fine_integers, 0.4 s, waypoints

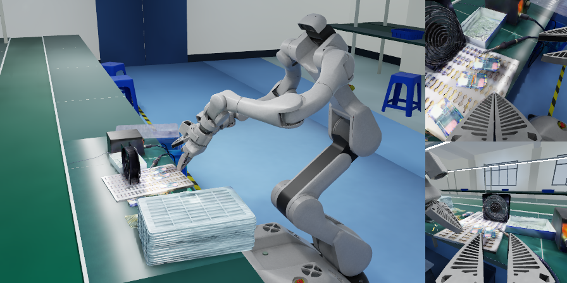R 526 -237 78, 88 42 -21, 43 -90 0, 54. L 566 -79 44, 31 -46 -83, -83 -55 -1, 0. Camera 1061 1690 833, -32 -88 -34, -94 34 0
52555,-23702,7772,-21905,-4964,-17684,5421,56588,-7911,4447,24450,-13180,7428,0

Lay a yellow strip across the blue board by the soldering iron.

52529,-23707,7842,-21930,-4931,-17721,5391,56686,-8147,4788,24364,-13068,7421,0
